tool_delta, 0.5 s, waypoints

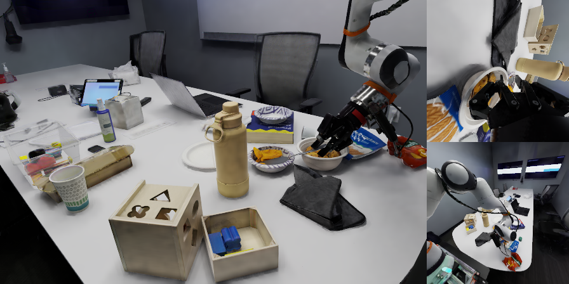R 277 410 755, -75 64 -20, -60 -77 -22, 39. Camera 491, -4 43 90, 100 9 0

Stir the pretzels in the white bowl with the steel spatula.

R501502498499501500461
